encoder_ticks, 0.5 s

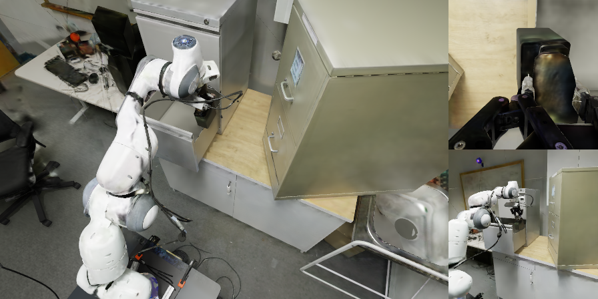R joints 10 21 -5 -58 4 94 1, 697 91 396, 26 8 -96, -8 99 6, 40. Camera 108 -355 1104, 50 28 -82, 50 -87 0
2161,2281,1996,1385,2091,3122,2065,40

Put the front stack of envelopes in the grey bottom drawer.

2207,2274,2015,1389,2065,3121,2118,0
